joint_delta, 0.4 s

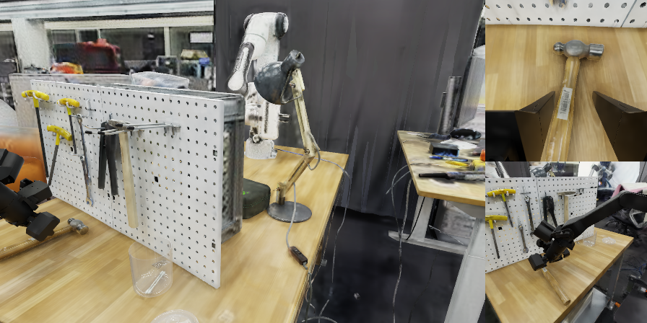R joints 36 152 118 -23 13 32, 525 329 45, 57 12 -81, 4 -99 -12, 47. Camera 155 -458 466, 84 45 -30, 48 -88 3

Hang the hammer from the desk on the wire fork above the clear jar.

R489591621474473439501
